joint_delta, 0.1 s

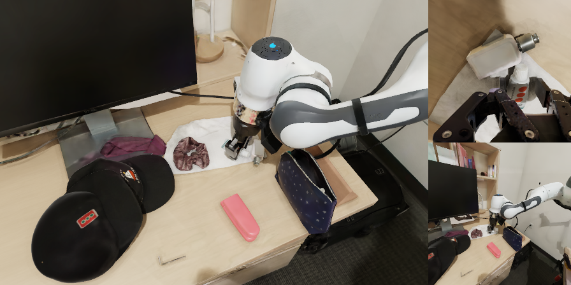R joints -44 66 62 -96 -68 125 21, 687 78 18, 10 5 -99, -35 94 1, 44. Camera 316 398 686, 51 -33 -79, -54 -84 0

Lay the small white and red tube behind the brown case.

R515500492515505493505499
